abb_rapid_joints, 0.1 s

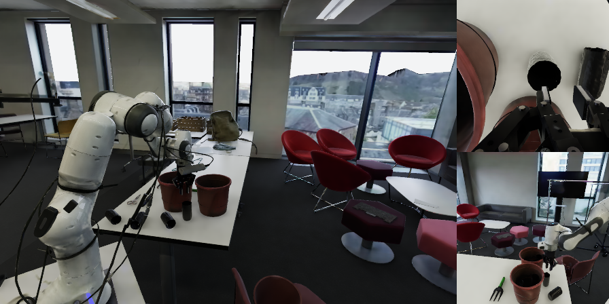R joints -13 22 46 -118 -20 132 -48, 494 307 177, 0 0 -100, -100 -7 0, 31. Camera 38 -740 735, 56 78 -28, 82 -57 3
MoveAbsJ [-12.6,21.7,46.3,-118.5,-20.3,132.1,-48.0], vmax, fine, tool0;
g_MoveTo 31.3;

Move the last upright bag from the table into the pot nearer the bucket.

MoveAbsJ [-10.0,23.2,43.7,-119.4,-21.5,134.6,-41.8], vmax, fine, tool0;
g_MoveTo 31.1;
